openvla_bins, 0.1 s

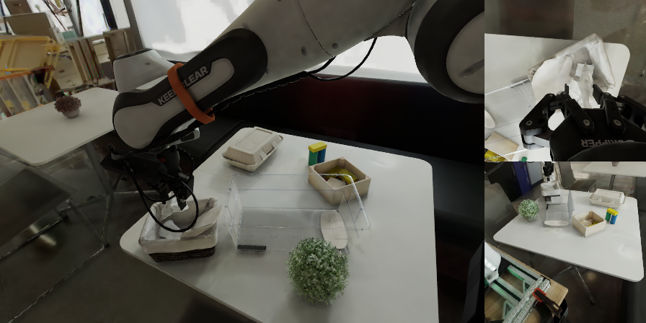R -167 99 652, 7 83 55, -89 -19 40, 50. Camera 573, -7 -83 -56

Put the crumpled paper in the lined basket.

128 128 128 128 128 128 31
